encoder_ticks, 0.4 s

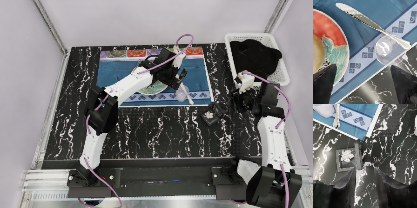R joints -16 57 43 -31 -32 -27, 278 -303 172, 73 35 -59, 43 -90 -1, 26. L joints -40 123 107 -33 -1 -2, 421 -50 137, 52 -41 -75, -62 -79 1, 83. Camera -196 4 982, 50 2 -87, -1 -100 -3
1868,2699,2539,1700,1679,1742,26,1593,3453,3268,1677,2040,2025,83

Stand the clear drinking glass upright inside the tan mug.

1868,2699,2539,1700,1679,1742,26,1556,3446,3215,1770,2047,2039,84
